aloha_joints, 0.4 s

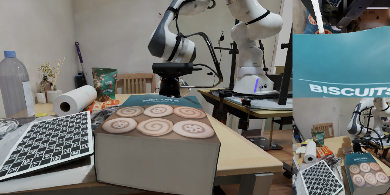R joints 9 41 15 -113 107 145 26, 562 359 53, 25 79 -56, -95 30 0, 61. Camera 694 808 230, -14 -97 -21, -99 14 -1
[0.163, 0.724, 0.262, -1.972, 1.874, 2.527, 0.460, 0.68]

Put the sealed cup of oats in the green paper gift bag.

[0.124, 0.655, 0.249, -2.058, 1.853, 2.489, 0.456, 0.87]
